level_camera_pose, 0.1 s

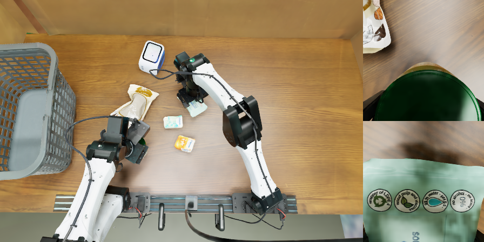R 58 870 388, 3 100 -6, 85 1 52, 70. L -151 815 186, 19 94 29, 87 -2 -49, 68. Camera 914, 1 94 33, 100 -1 0
R515717347503600494585501552070 L462704297519594529587498451068

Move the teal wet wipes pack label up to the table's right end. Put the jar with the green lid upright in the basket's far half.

R514713349501600499585500552065 L462700299520592533587499450062
